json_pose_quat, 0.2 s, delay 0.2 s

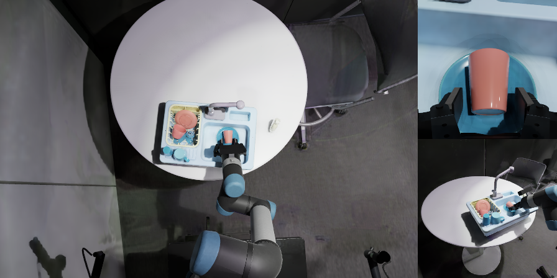R 611 -6 67, 68 -1 -73, -1 -100 0, 47. Camera 413 88 1475, 15 -1 -99, -5 -100 0
{"arm": {"position": [0.611, -0.006, 0.067], "rotation": [0.002, 0.931, -0.004, 0.366], "gripper": 0.047}}

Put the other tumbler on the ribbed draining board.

{"arm": {"position": [0.611, -0.006, 0.068], "rotation": [0.002, 0.931, -0.004, 0.365], "gripper": 0.000}}
